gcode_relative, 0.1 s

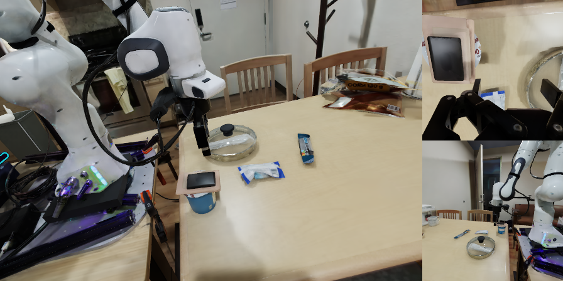R 330 -74 130, 3 1 -100, 13 99 1, 88. Camera 316 -581 475, 5 84 -54, 97 -17 -17

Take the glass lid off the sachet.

G91 G1 X7.7 Y12.5 Z0.4 A-0.2 B-0.1 C0.3 S88.4
